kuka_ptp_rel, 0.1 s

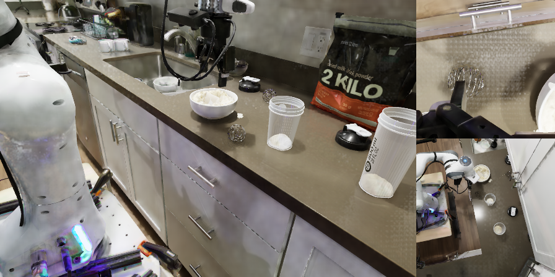R joints -1 -20 4 -141 2 120 12, 421 28 173, -4 0 -100, 15 99 -1, 88. Camera -35 -488 404, 56 65 -51, 77 -64 2

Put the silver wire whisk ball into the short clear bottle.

PTP_REL {A1 -0.60, A2 1.63, A3 -0.50, A4 0.02, A5 -0.09, A6 1.92, A7 0.51}
